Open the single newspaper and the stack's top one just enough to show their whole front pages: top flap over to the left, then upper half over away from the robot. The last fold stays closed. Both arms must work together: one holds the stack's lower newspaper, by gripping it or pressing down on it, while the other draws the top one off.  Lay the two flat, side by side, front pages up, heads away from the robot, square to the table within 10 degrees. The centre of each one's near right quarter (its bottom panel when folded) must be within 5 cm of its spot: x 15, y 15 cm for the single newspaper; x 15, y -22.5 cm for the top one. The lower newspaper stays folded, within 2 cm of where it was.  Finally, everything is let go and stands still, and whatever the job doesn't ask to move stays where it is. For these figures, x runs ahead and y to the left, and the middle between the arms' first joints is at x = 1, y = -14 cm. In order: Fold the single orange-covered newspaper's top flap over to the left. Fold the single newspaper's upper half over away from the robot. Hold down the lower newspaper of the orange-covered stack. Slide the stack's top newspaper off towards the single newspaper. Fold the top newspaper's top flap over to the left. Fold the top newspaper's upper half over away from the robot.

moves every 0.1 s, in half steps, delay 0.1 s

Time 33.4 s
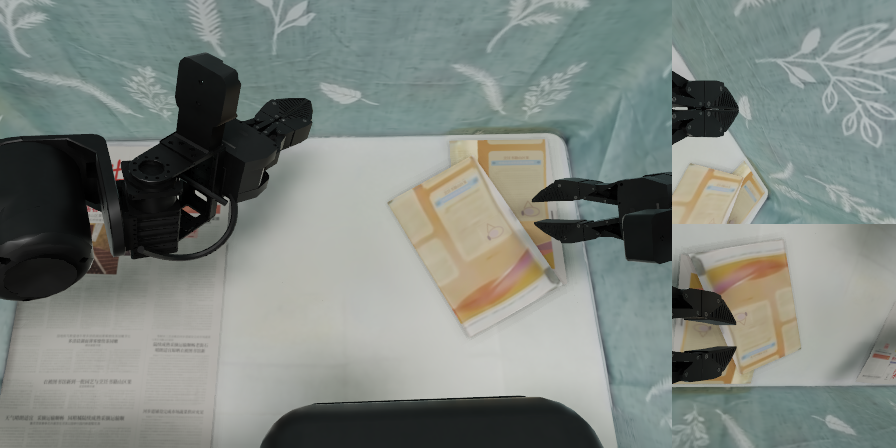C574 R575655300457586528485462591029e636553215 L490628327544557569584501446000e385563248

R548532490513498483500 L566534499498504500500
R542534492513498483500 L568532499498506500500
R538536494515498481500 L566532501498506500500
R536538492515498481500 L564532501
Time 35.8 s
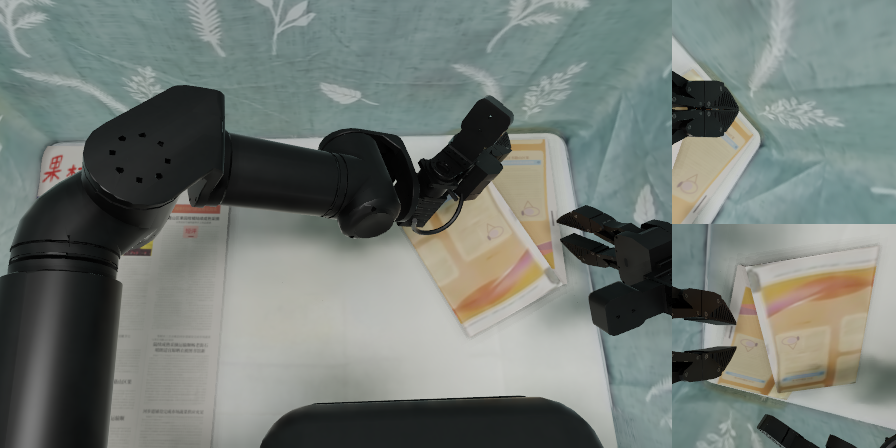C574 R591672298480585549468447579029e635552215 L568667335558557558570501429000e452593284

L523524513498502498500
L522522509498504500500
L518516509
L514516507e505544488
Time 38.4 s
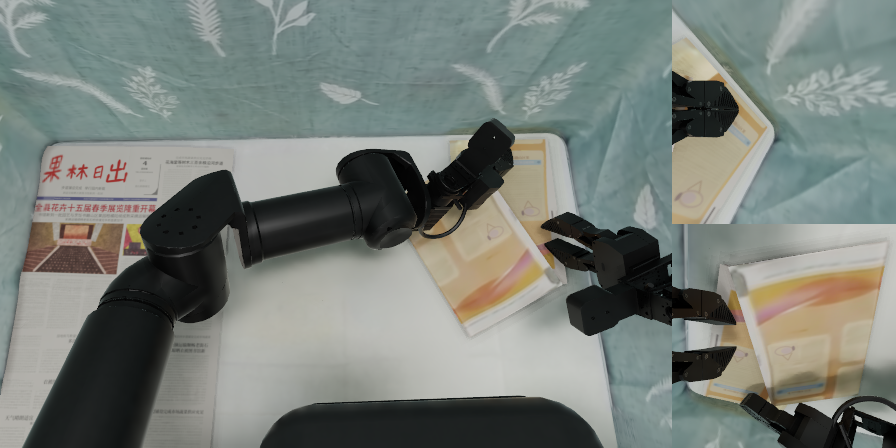C574 R589681298480585549469447579029e638561219 L576684336562556555566501425000e457623272

R474504491500496500500 L498516496
R463502486500494500500 L498516496
R463502486 L498514496
R451502480500494500500 L498514496
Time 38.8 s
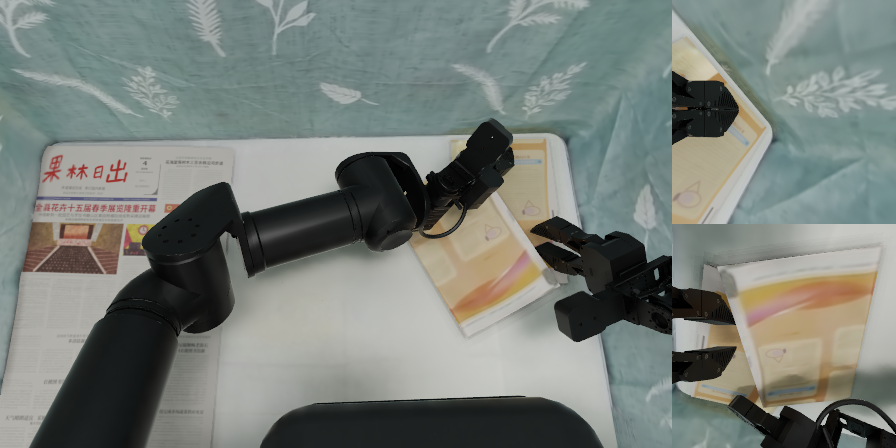C574 R584682296479585549467447578029e638564220 L576684337562555555567499426000e457626270

R435502475500492500500 L498514496
R427504472498490500500 L498514494
R427504474500490500500 L498514496
R455500486 L498514496
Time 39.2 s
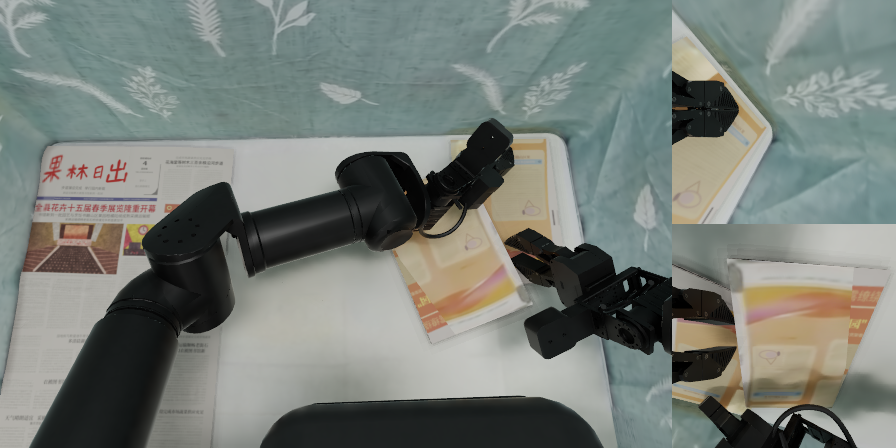C574 R572683292477585548462447576029e639570222 L576684337562556555567499426000e457626270

R455500482498494502500 L498514496
R445502481500494500500 L498514496
R453500484 L498514496
R453502480498494502500 L498514496
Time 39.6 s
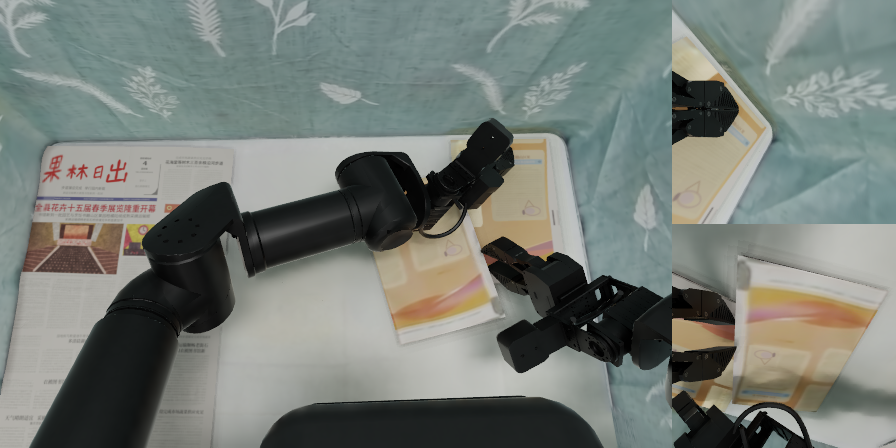C574 R562683288475585547460447574029e639578224 L576684337562556555567499426000e457626270

R445504479500492498500 L498514496
R455502482 L498514496
R455504478498496502500 L498514496
R445502479500494500500 L498514496
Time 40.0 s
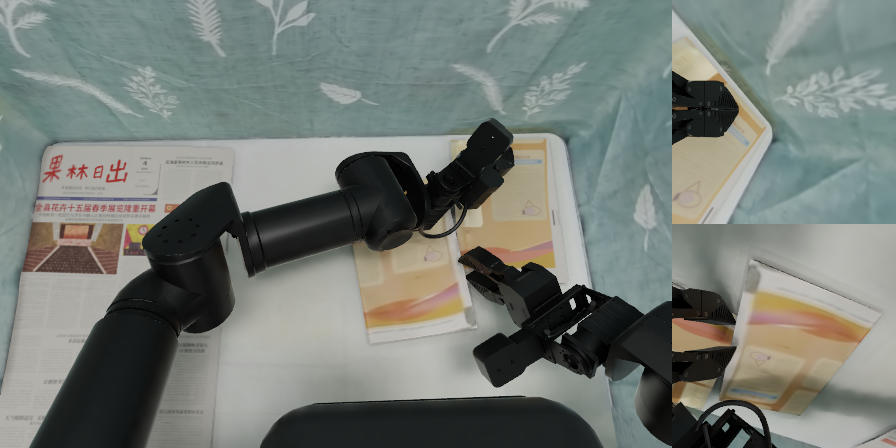C574 R553684285474585546456447573029e638586224 L576684337562556555567499426000e457626270

R453502480498496504500 L498514496
R492488492500484506500 L488492491507510514514
R514474505506472508500 L475468485513522523506
R527468523512470505500 L465448486519526523505
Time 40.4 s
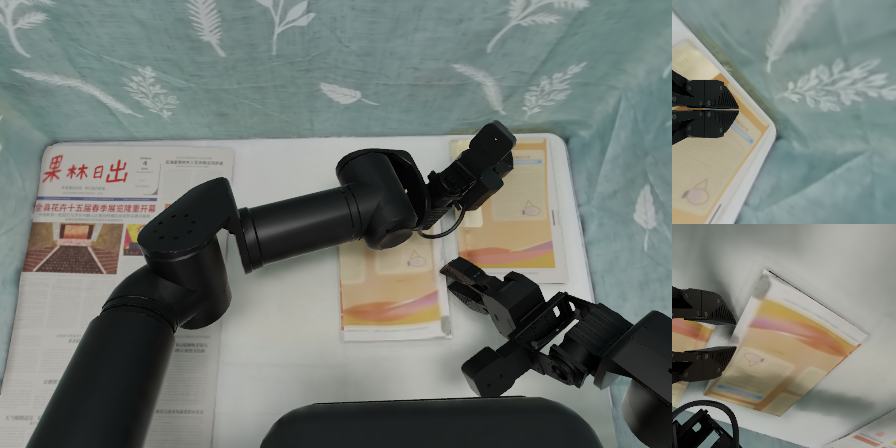C574 R546682281465583543452445568029e638587224 L574684335561559553563506422004e455623272

R525472525510468506500 L465434490521526521500
R519476527508468508500 L461438484521526521500
R520480535510472506500 L457438486521524519500
R515488525508482504500 L471460489513516511505
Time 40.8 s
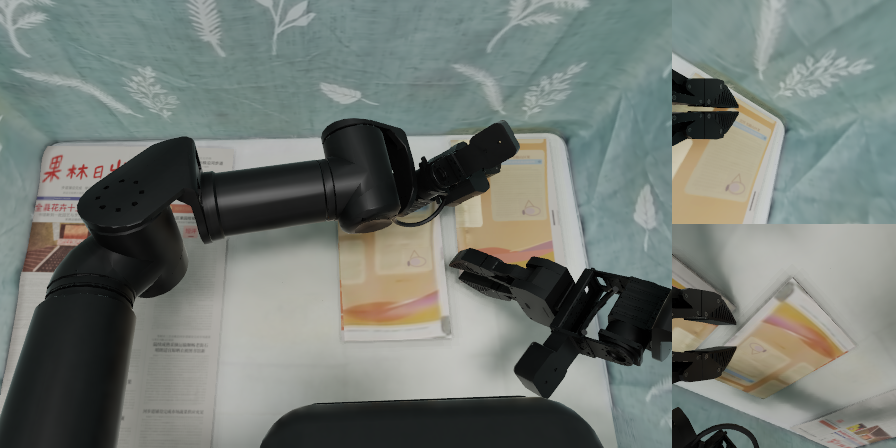C574 R548677284450578537442437552029e639572224 L565674331560562550545525415005e445612278

R509490528506482504500 L469460489510516510506
R501490528506476506500 L455458482515520515505
R506490534508482504500 L460458494515514513500
R502494534508482506500 L461462486513516511500e460466504
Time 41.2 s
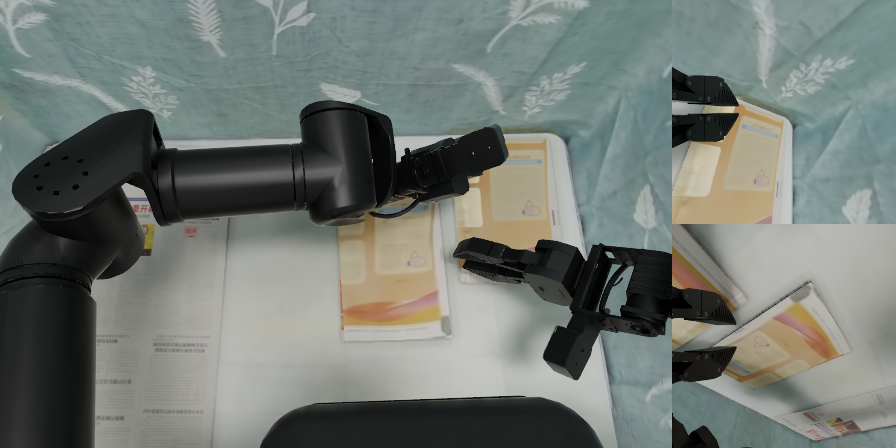C574 R549675288441574532438433541029e639573224 L557667329560564549532537413010e436603281

R496494534508478508500 L449462480513518513500e450460500
R500494538506480506500 L447460487513516513500
R498496540506480506500 L451460484515518513506
R496498544508480506500 L443464483515518513506
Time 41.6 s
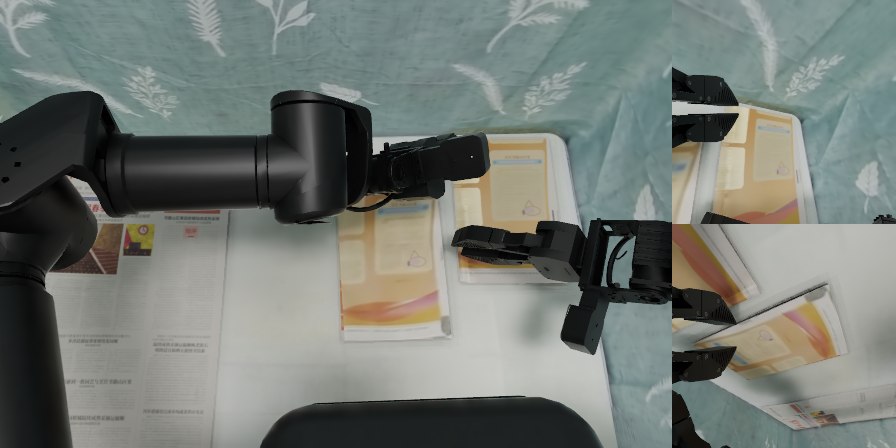C574 R548674293433570525436429528029e638581227 L546661326559566547517546413011e428595281

R494498544508480506500 L439464481513516513500
R498498532506490502500 L465474488508510508500
R501498520 L465474488508510508500
R504500506 L449474482510514510500
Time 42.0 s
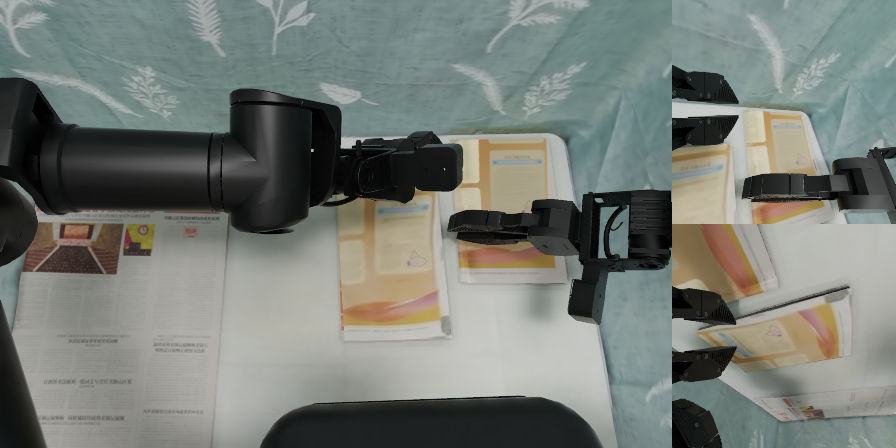C574 R546674299428567520436426519029e636592231 L536656323558568546505553416015e419586279

R504500504 L437466485513516511500
R502500504 L463478486506510508500
R502500502e498508498 L463478488508510508505
L447476483510514510505
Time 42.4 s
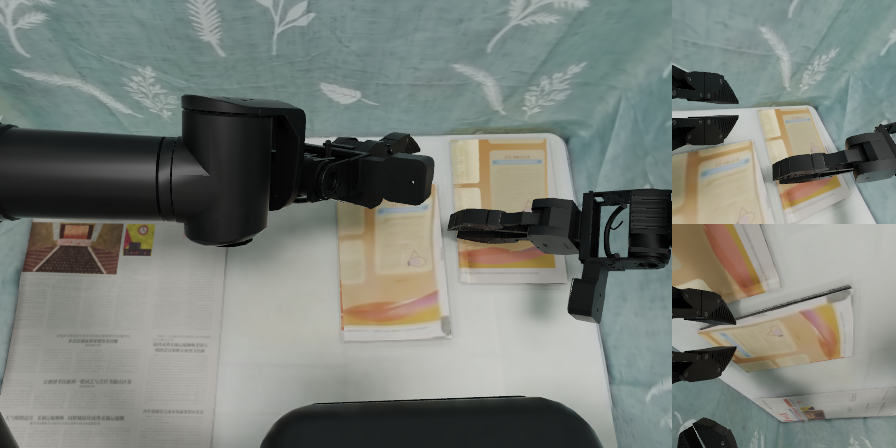C574 R547674300429567521436426518029e636592231 L526652320557569545493558419016e410579275

R502502496 L435470483511514512500
L461480486506508506500
L461480488508508506500
L447480481508512510500
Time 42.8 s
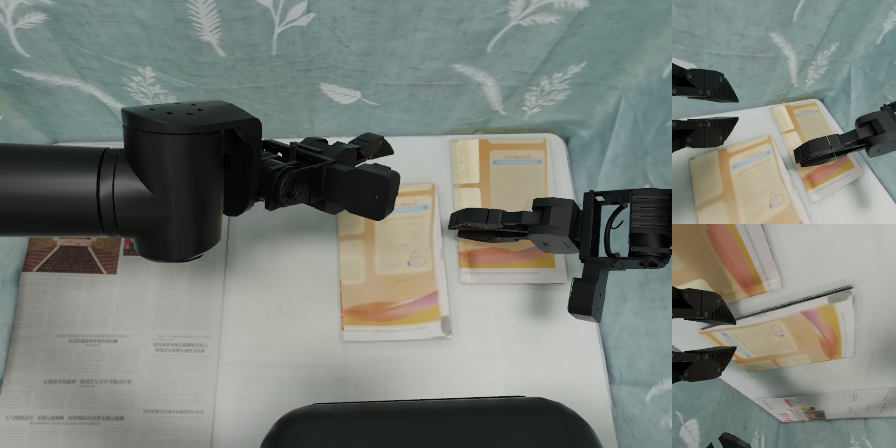C574 R547674300429567521436426518029e636592230 L515648317555570545483562423020e401574269

L435474483510512510500
L463482488506508506500
L461484486506508506505
L447480481508512508505
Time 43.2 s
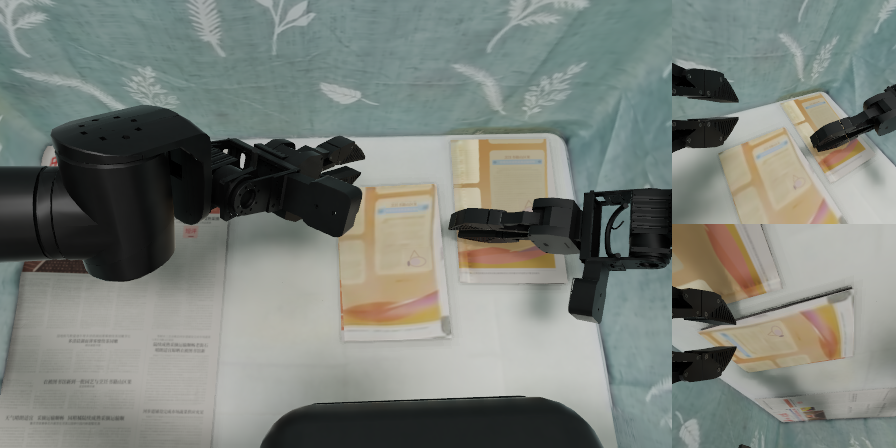C574 R547674300429567521435426518029e636592230 L504645314554571545474565428021e393570261

L433478481508512510500
L461484486506508506500
L461484488506508506500
L447482481508512508500
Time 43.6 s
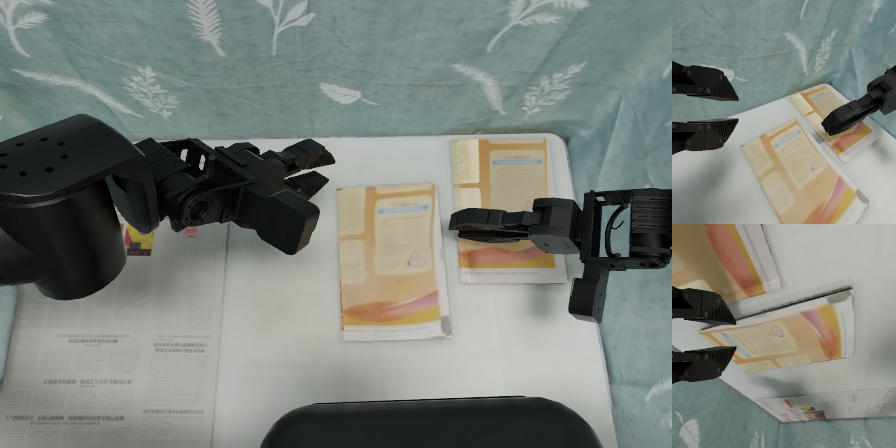C574 R547674300429567521435426518029e636592230 L493642311553572545465566434025e384570250

L435478483508510508500
L461486488504506504500
L461484490506506504500
L445482483508510508500
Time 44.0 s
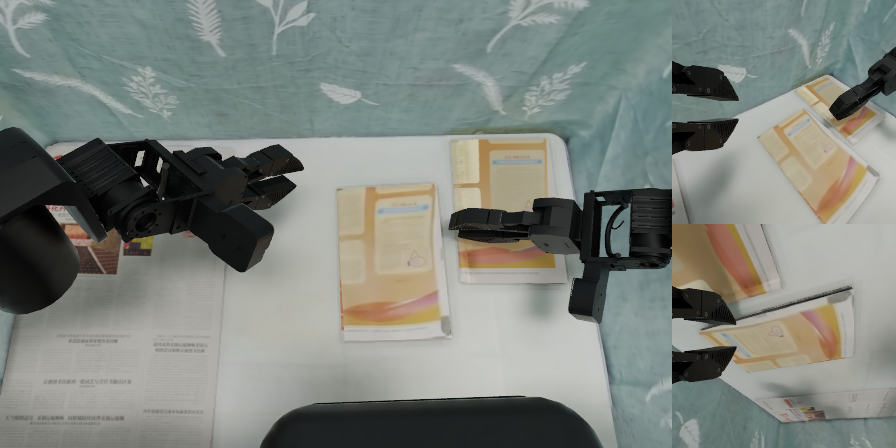C574 R547674300429567521435426518029e636592230 L482640309552573544458567439025e378573237

L439482485508510508500
L463486490506506504500
L468486494504504502505
L468488492504506504505
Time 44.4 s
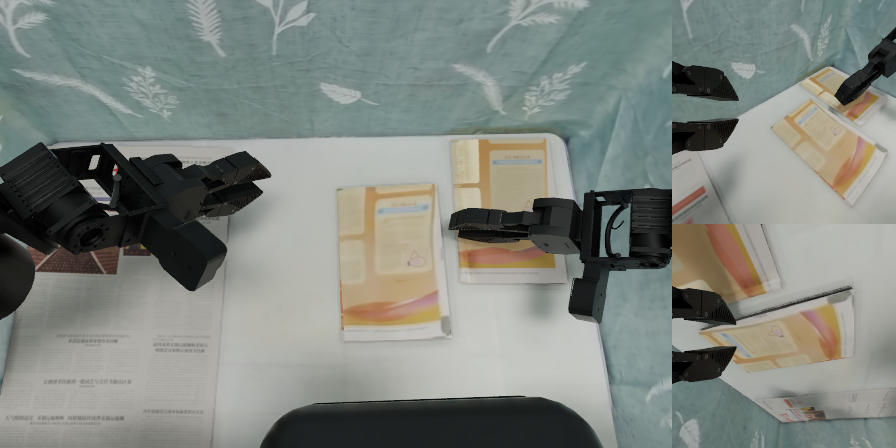C574 R547674300429567521435426518029e636592230 L471638305551574544451567444025e373580225

L470488497506504504500
L478488495504504504500
L482488497504504502500
L484490499
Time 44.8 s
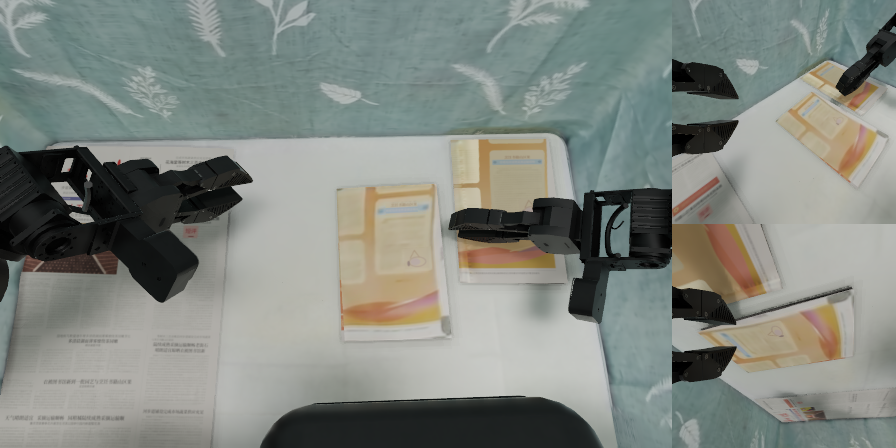C574 R547674300429567521435426518029e636592230 L466637304550575544447566447029e372584219

L486492499502502502500
L490492498
L492492500504502502500
L492492500
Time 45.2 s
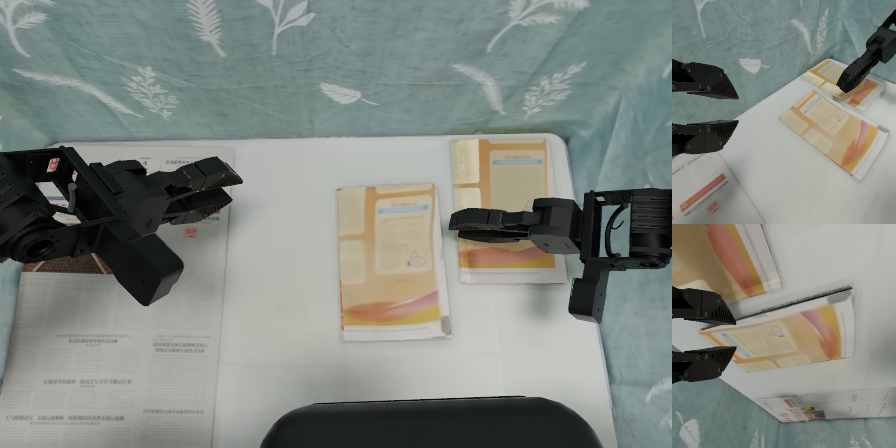C574 R547674300429567521435426518029e636592230 L463636303549575544446566448029e372586216

L492492498504504500500
L494492500
L496494502
L500496500
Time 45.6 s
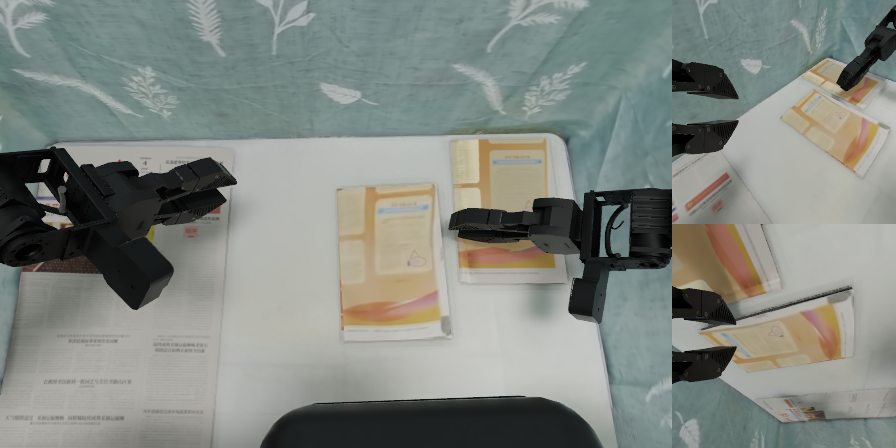C574 R547674300429567521435426518029e636592230 L461635303550574544445567450029e372587214

L500496500
L502496500
L502496500
L502496500
hold
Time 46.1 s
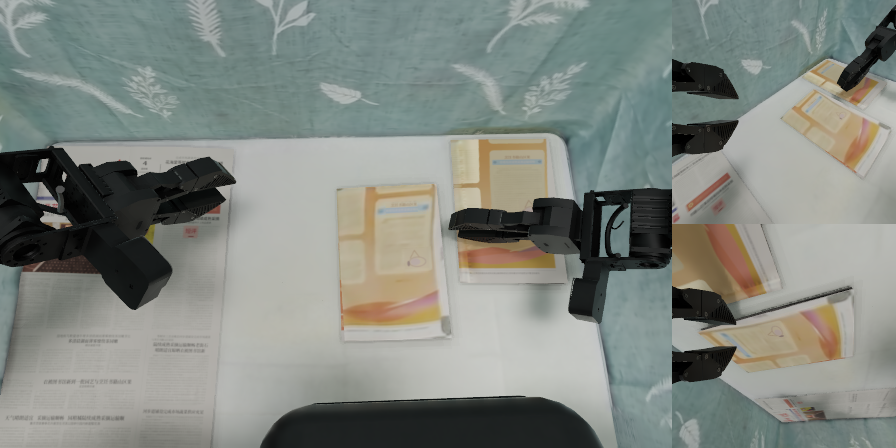C574 R547674300429567521435426518029e636592230 L461635303550574545445567450029e372587214

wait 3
R499524488500508500500
R501548474500516500500
R494550468496510500500
R491540480
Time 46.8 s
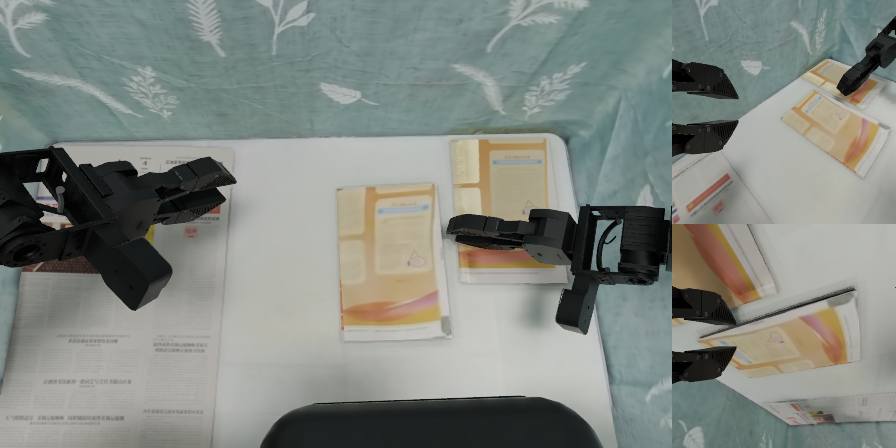C574 R547679298430567526437426522029e637591229 L461635303550574545445567451029e372587214

R486522499
R486514499
R478506499
R472502497
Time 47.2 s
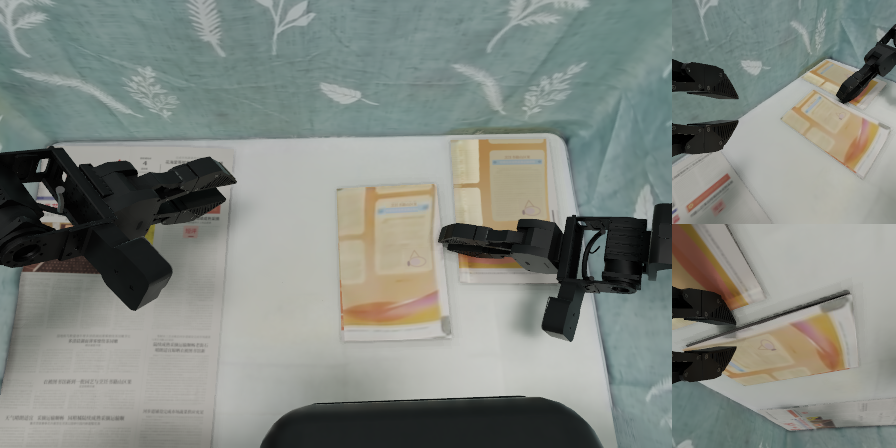C574 R544684297431567526437426523029e636595229 L461635303550574545445567451029e372587214

R474492497
R480484499
R482472501
R480460503
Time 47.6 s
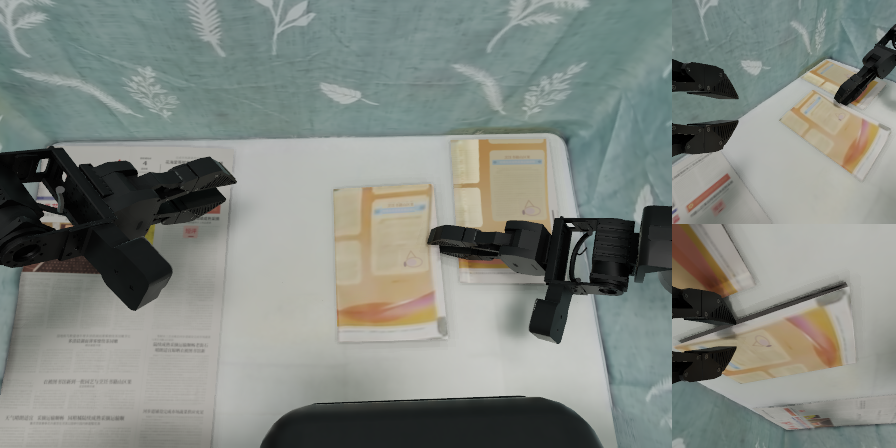C574 R540682296431567525437426523029e636596229 L461635303550574545445567451029e372587214

R476444503
R472432503
R478444503
R472446501504500504500
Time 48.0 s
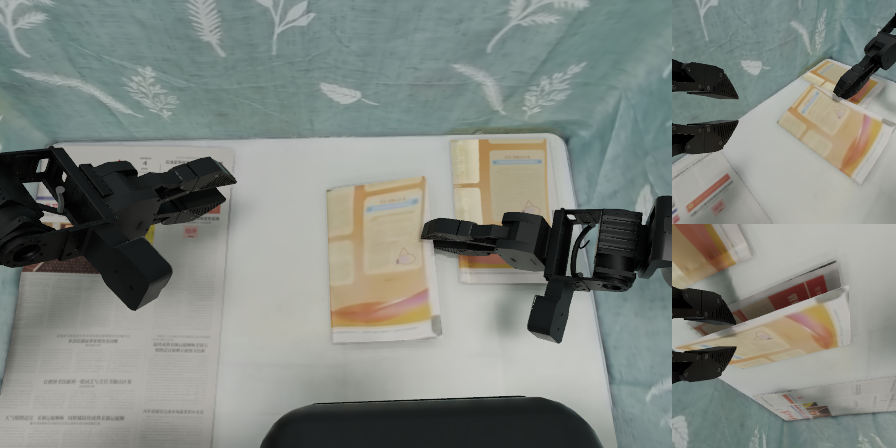C574 R535672296430567525437426524029e637592229 L461635303550574545445567451029e372587214

R464442500502500506500
R460440500502498506500
R458440502507500512500
R452440500507500516500
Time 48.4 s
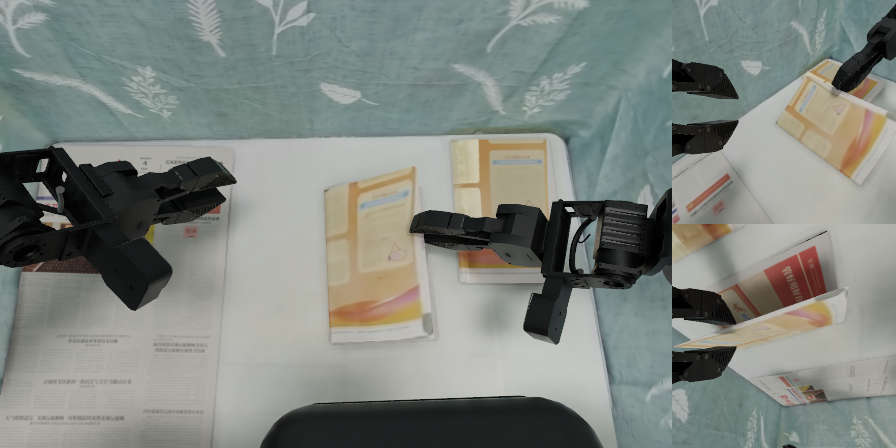C574 R528661296428564526440423522029e637590229 L461635303550574545445567451029e372587214

R460452496505500514500
R454456500507500516500
R444456499507500518500
R448462497505500516500
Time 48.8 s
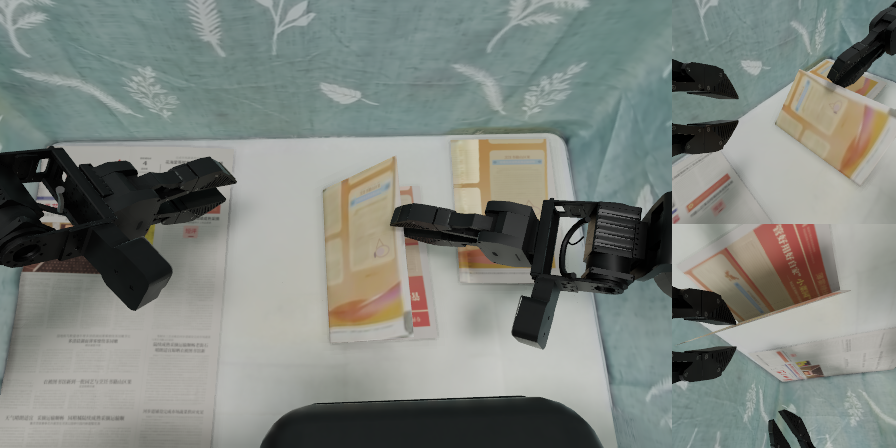C574 R519651295421555529448416519029e637591230 L461635303550574545445567451029e372587214

R444468497505500516500
R434470499507500518500
R442476495505500516500
R442486495503500512500
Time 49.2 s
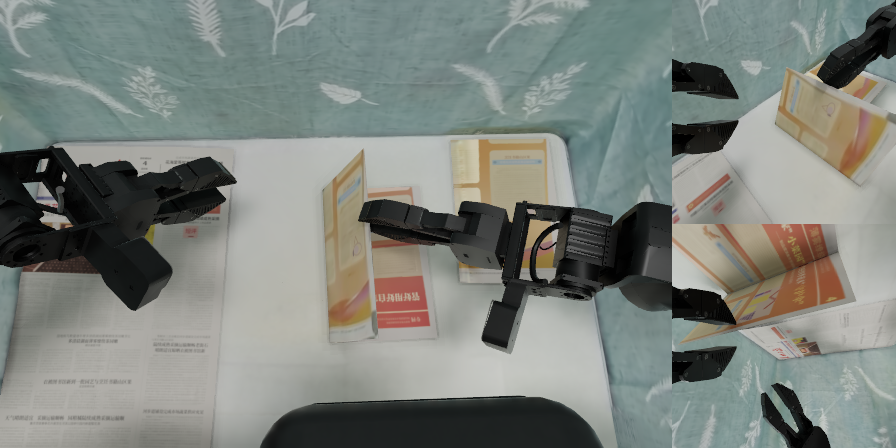C574 R507645295416544531458410515029e634601231 L461635303550574545445567451029e372587214

R432492495502500510500e462584504
R436490495502500510500e462578504
R438496497502500510500
R434508499502500508500
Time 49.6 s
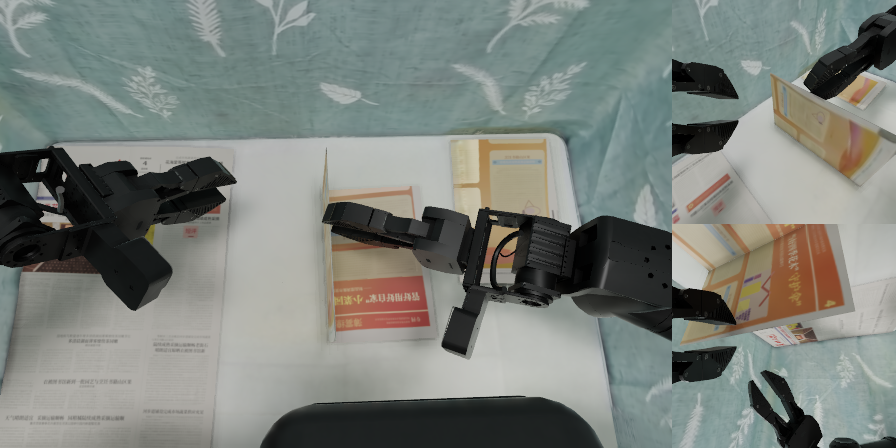C574 R494643294413538532464407512029e627615232 L461635303550574545445567451029e372587214

R438508497500500508500
R440514497
R436524499
R442524497
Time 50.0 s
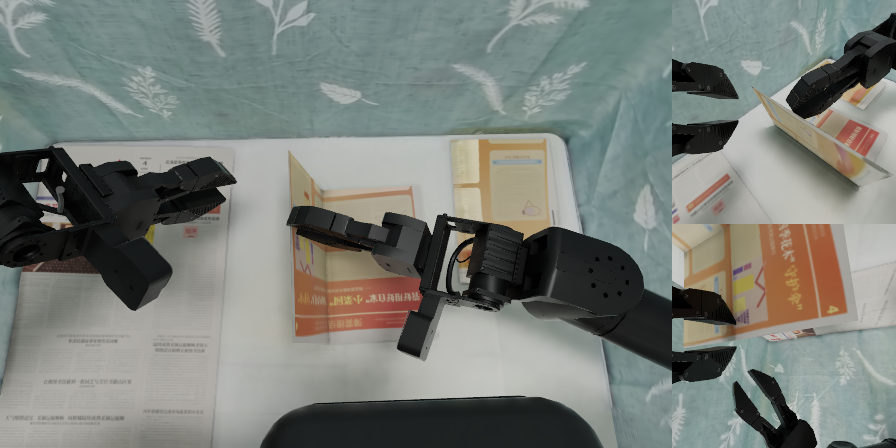C574 R482646294412534532467406511029e618626234 L461635303550574545445567451029e372587214

R498512490498504500500
R549506486498506496500
R567504483498506496500
R567506483498506496500
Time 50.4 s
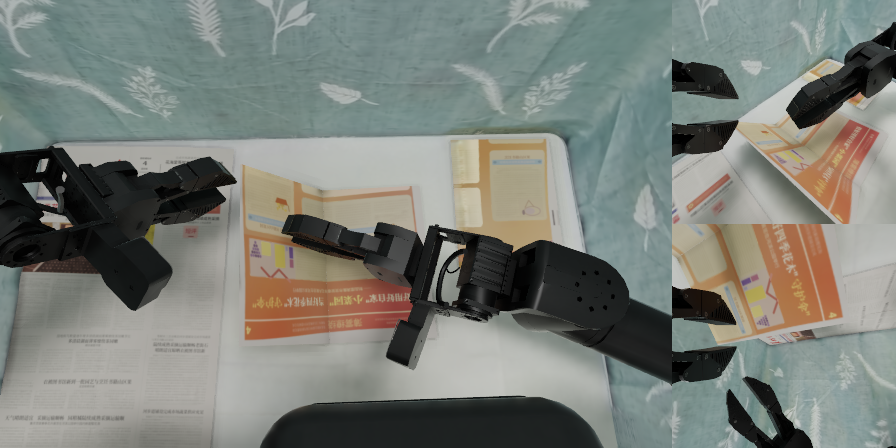C574 R483649292413536534467407513029e618627232 L461635303550574545445567451029e372587214

R569510477496508496500
R565510477496508496500
R563514473496506494500
R565516471498506494500
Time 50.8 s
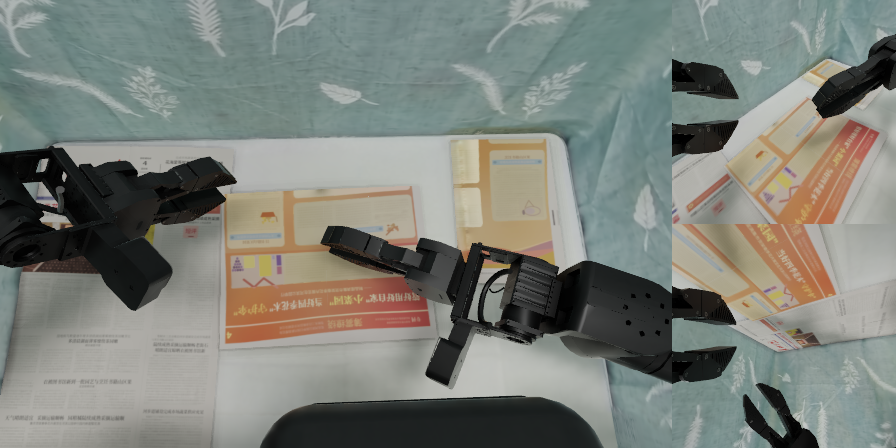C574 R497650288416539538465408516029e629613226 L461635303550574545445567451029e372587215

R563518469498506494500
R560522465496506494500 L527506511
R558524463496506494500 L553512521
R556526461496506494500 L561520515
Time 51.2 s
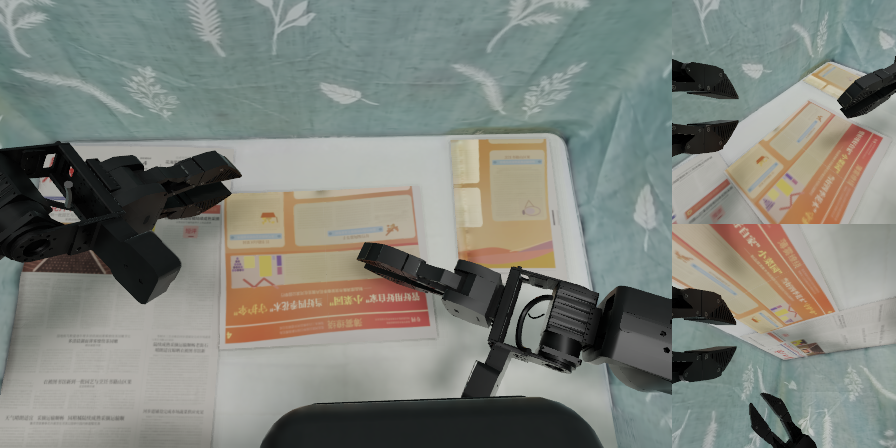C574 R509653282419541541463409519029e637595224 L465635306550573546446568451029e372584218

R554530457496506494500 L557530515
R554534455496506494500 L559538515
R552532455496506494500 L555540513
R550534454494506494500 L549546512
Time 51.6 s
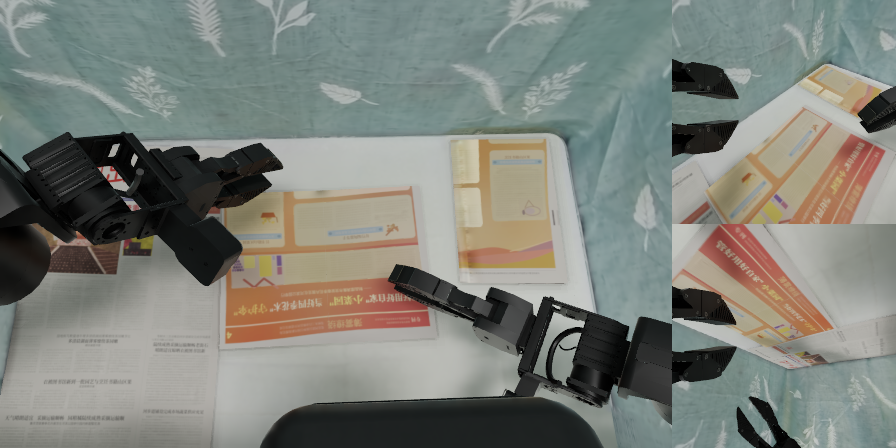C574 R520658275422544545461410522029e639580226 L477640310550573546445568451029e376575234

R548536452494506496500 L545552516
R546536454496506496500 L541554514
R546538452496506494496 L537558512
R546540450496508494500 L535562510
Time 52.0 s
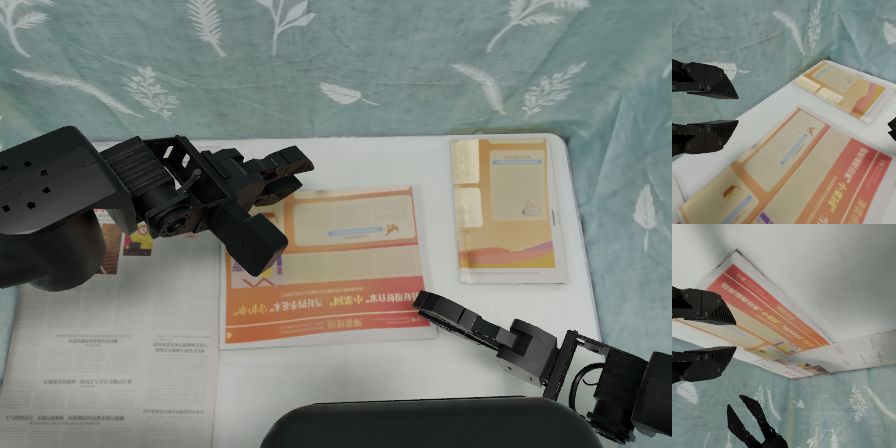C574 R529665266425547547460412525029e638574227 L486649313550573546445568452029e383572248

R542540452496508494500 L532562508
R540542450496506496500 L528564509
R536540450496506496500 L524566509
R534540452496506496500 L520562507
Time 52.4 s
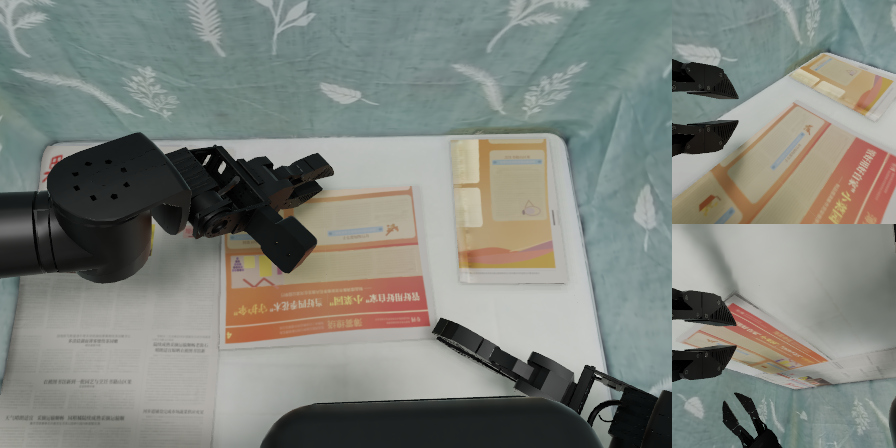C574 R537672257429550549458413528026e639575226 L493661316550573545445568451029e390574258

R521524469 L512542503
R509512488 L508536502
L508534504
L506536502
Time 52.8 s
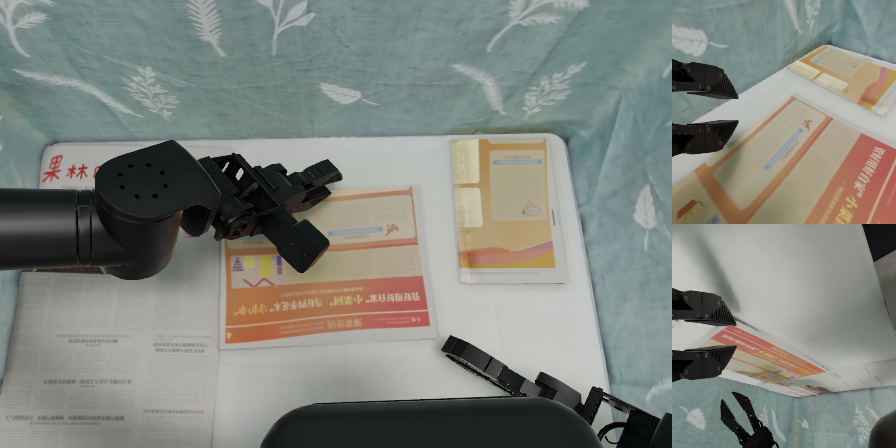C574 R541676252430552550458414530026e639577225 L496669317550574545445568451029e394577263

L504530502
L504524500
L504520500
L502516502
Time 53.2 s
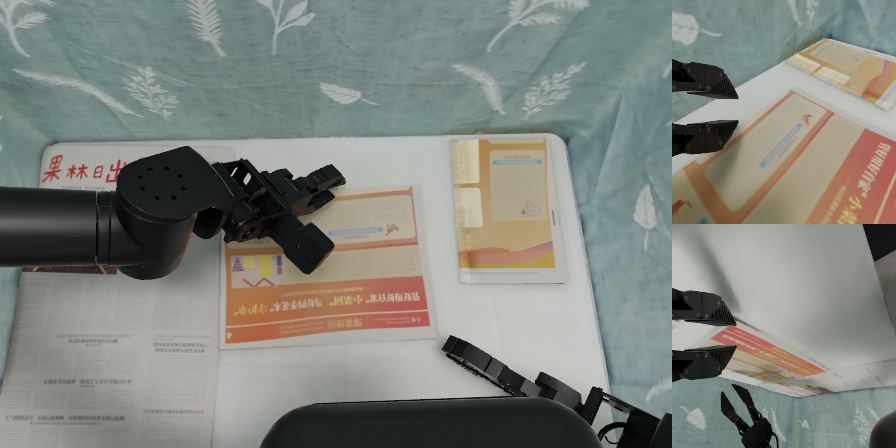C574 R541676252431552550458414530026e639577225 L497674317550574545445568451029e396580266

L502514502
L502514500
L502514500
L502514502
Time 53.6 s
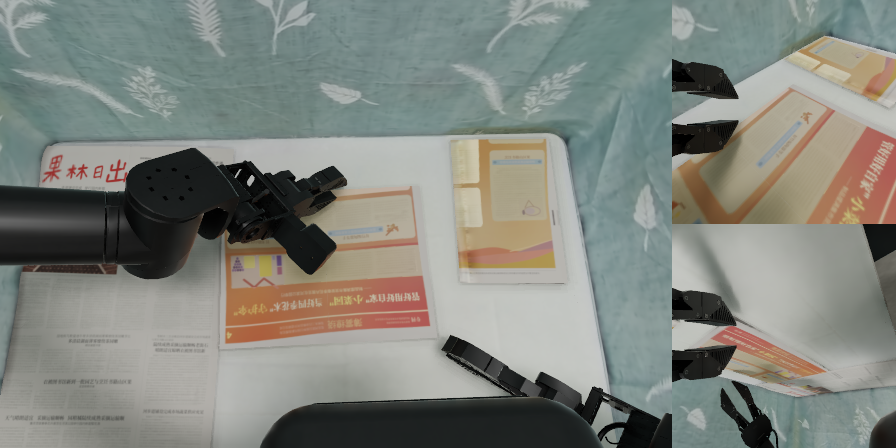C574 R541676252431552550458414530026e639577225 L498676318550574545445568451029e398581267

L500510500
L500506500
L500504500
hold
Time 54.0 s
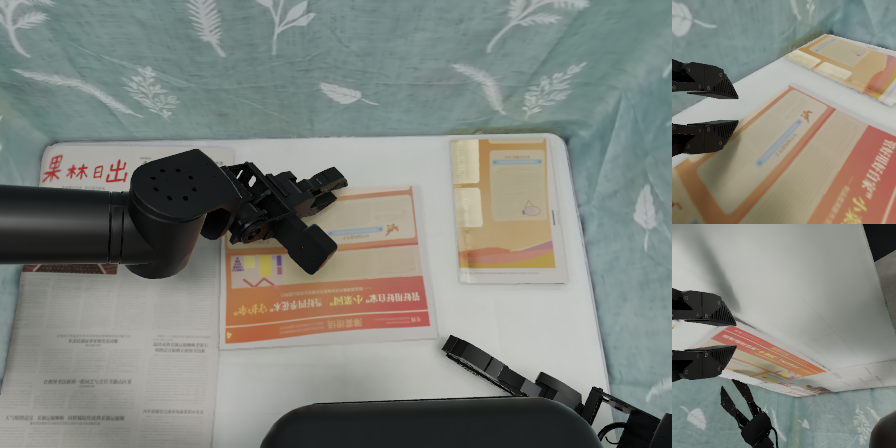C574 R541676252431552550458414530026e639577224 L498678318550574545445567451029e398582267

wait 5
R498514504 L498516496
R496524506 L498526494
R496520508 L498524494
R498516506 L498518498
R498516504 L498516498
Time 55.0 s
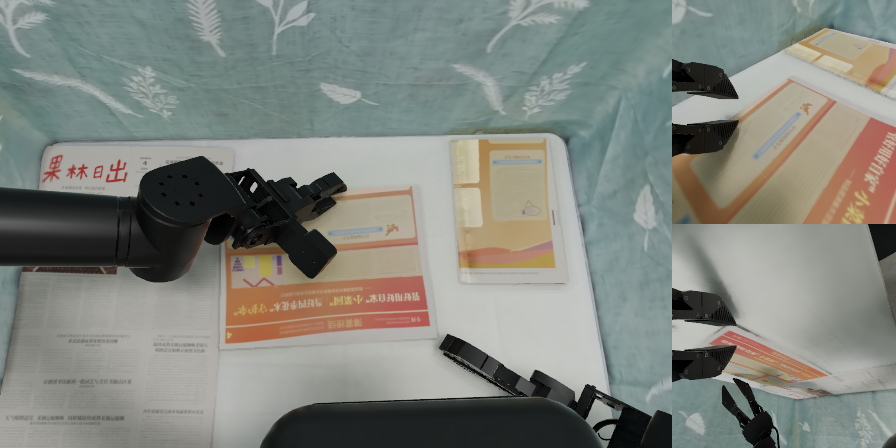C574 R541680253431552550458414530026e639581223 L498682317550574545445567451029e399583268

R498516504 L500516496
R498512504 L500514498
R498510504 L500512500
R498510502 L500510500
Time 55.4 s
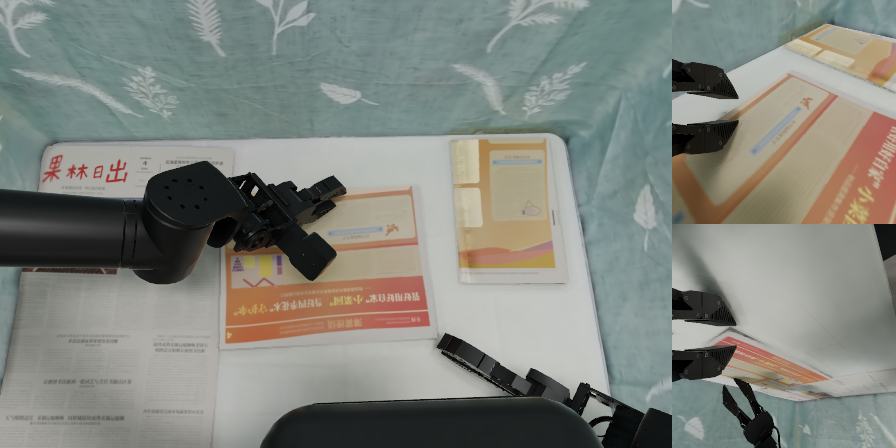C574 R540683253431552550458414531026e639584221 L498685317550574545445567451029e400585268

R498510502 L500510498
R500512502 L500510500
R500508502 L500510498
R502506500 L498508496
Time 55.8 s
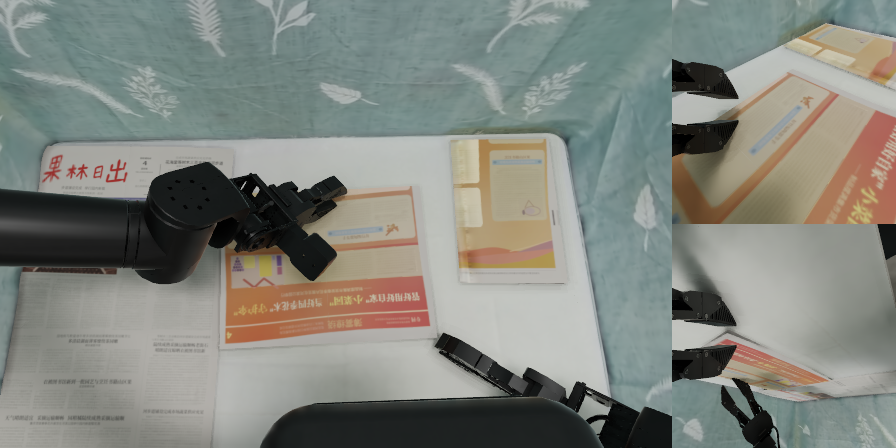C574 R540684253430551550459414530026e639585220 L498685317551573546445568451029e400586269

R504506500 L496508496
R504506500 L496508496
R504506500 L496508496
R504506500 L496508496
R502504500 L496508496
R502504500 L496508496
R504504500 L496508496
R504504500 L496508496
R502504500 L496508496
R502504500 L496508496
R502504500 L496508496
R502504500 L496508496
R496504506 L496506496
R490504510498500496500 L496504496
R492504510 L496504496
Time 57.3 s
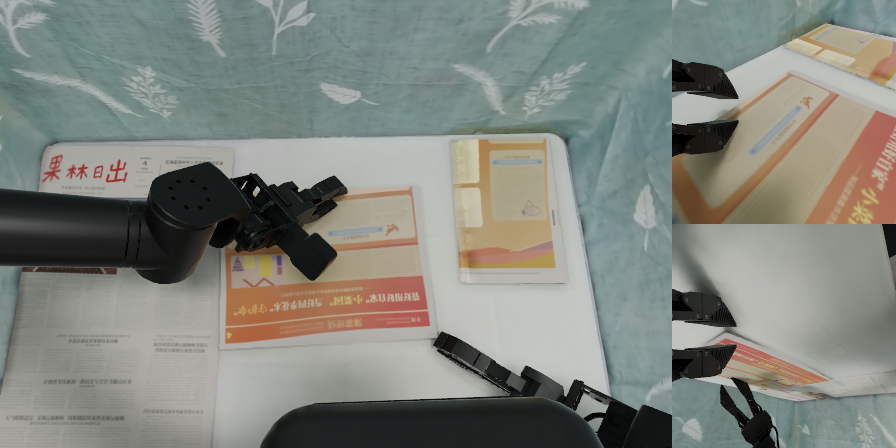C574 R539685254430551550458414530025e639586220 L498685317551573546445568451029e400586269

R494502510 L496504496
R494502508 L496504496
R494502508 L496504496
R496498506 L496504496
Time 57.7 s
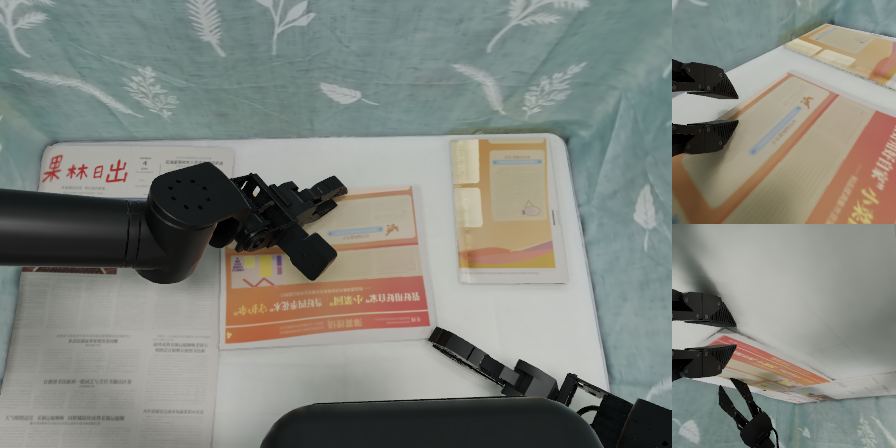C574 R537685256431552550457415530024e639587220 L498685317551573546445568451029e400586269

R496496506 L498504496
R494494508 L498504496
R492490510 L498504496
R491484514506502510500 L498504496
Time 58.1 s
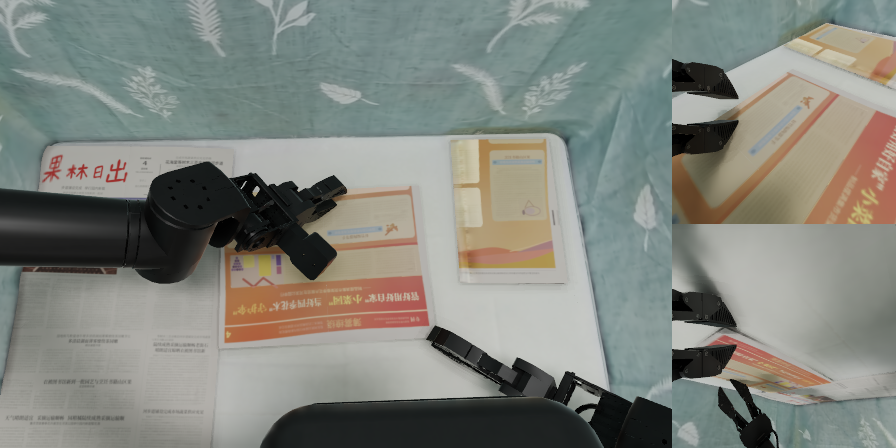C574 R537685256431553549457415531025e639587220 L498685317550573546445568451029e400586269

R491478514513500517500 L500504496
R491476514515500519500 L500502494
R491476512515500517500 L500502494
R488476511515500519500 L500504494
